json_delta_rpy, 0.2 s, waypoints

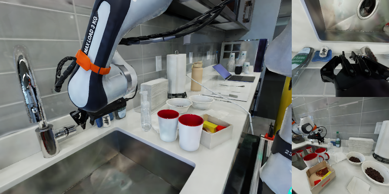R 611 242 85, 47 2 -88, -6 100 -1, 33. Camera 92 452 354, 65 -70 -31, -74 -67 -4

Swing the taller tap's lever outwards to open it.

{"arm": {"position": {"x": 0.7, "y": 9.1, "z": 4.5}, "rotation": {"roll": -0.1, "pitch": 0.0, "yaw": -0.1}}}
